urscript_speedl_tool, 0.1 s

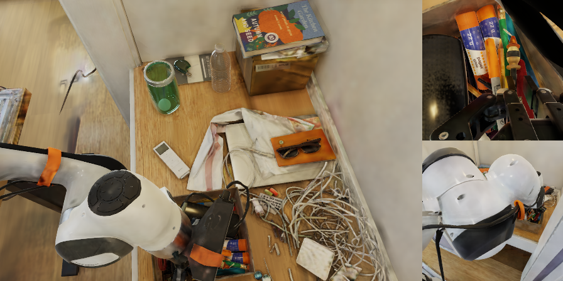R -19 668 40, 33 92 -19, -28 -9 -95, 17. Camera 769, 0 89 46, 100 0 0

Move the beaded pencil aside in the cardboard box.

speedl(in_tool([0.000, 0.000, 0.000, 0.00, 0.00, 0.00]), a=5)
rq_move(208)
